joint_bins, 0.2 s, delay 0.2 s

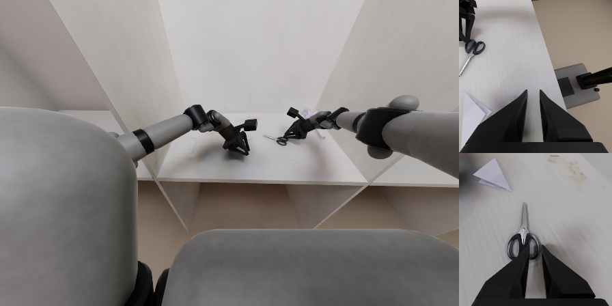R joints -62 18 -65 -16 41 -7 -61, 653 -230 28, 31 58 -75, 88 -48 -1, 21. L joints -43 40 -47 -104 12 20 -69, 484 -9 82, -18 -65 -74, -97 26 0, 21. Torso joints 505. Base. Camera 66 59 497, 70 0 -71, 0 -100 0

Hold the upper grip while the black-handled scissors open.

119 153 126 106 130 131 129 63 128 128 128 128 128 128 128 62 128 128 128 128
